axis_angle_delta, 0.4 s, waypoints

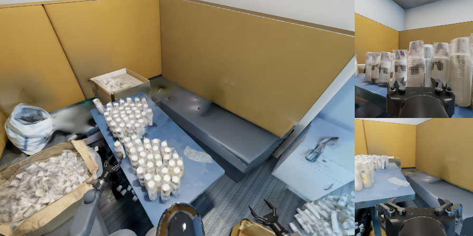R 300 -439 434, 88 40 -26, 42 -91 2, 103. L 547 481 360, 97 -24 11, -24 -97 0, 71. Camera -59 21 1431, 70 4 -71, 9 -100 4

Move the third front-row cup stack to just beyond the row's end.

left position: -11.3 -7.2 3.3; rotation: 0.18 0.28 -0.94 26.7; gripper: 7.2
